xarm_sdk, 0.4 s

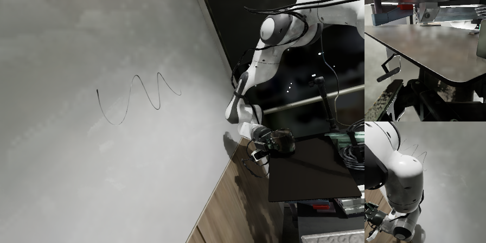R 344 -57 97, -64 77 2, -77 -64 0, 62. Camera 216 595 444, 61 -78 -18, -76 -49 -43
arm.set_servo_cartesian([343.5, -57.0, 97.5, 6.1, 88.7, 136.1])
arm.set_gripper_position(595)

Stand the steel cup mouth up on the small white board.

arm.set_servo_cartesian([342.9, -57.1, 91.7, 20.3, 88.9, 150.2])
arm.set_gripper_position(207)
